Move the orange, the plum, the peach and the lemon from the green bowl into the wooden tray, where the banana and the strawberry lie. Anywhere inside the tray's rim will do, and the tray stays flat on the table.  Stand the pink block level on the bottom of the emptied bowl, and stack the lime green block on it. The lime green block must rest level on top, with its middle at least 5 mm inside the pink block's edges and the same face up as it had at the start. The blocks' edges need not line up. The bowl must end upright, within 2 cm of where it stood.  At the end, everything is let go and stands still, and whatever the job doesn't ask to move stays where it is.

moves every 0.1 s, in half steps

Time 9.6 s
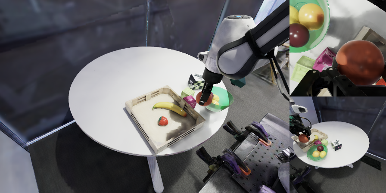C545 R567624366499600498457498410068e614474303

R412532464504510499490
R411532467504510499490
R410536469504510499490
R408540470504510499490
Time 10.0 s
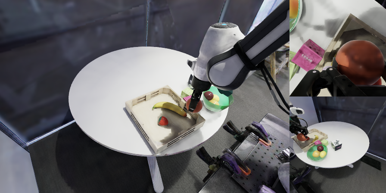C545 R555628359499600498454498411068e607476304

R408544470504510499490
R416556474504510499490
R426562478504508499490
R447554490504506499490
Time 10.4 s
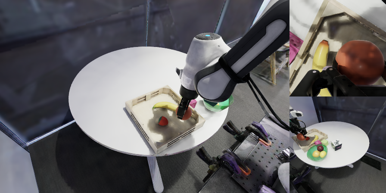C545 R544634354499600498451498413068e600479307

R468556499
R483554506
R490552508
R491546505
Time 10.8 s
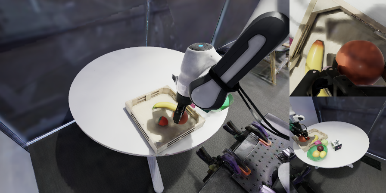C545 R542641354500600499451499413068e594483311

R491540505
R491528503
R491522503
R493520505
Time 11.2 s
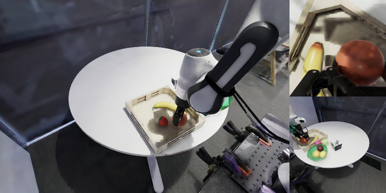C545 R542645354500600499451499413068e591486313

R495520504
R497522503
R499522503
R497516503
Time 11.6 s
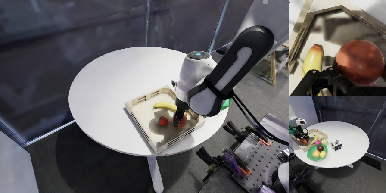C545 R543648354501600499451499413068e590487314

R495512504
R493506505
R493504505
R493504505
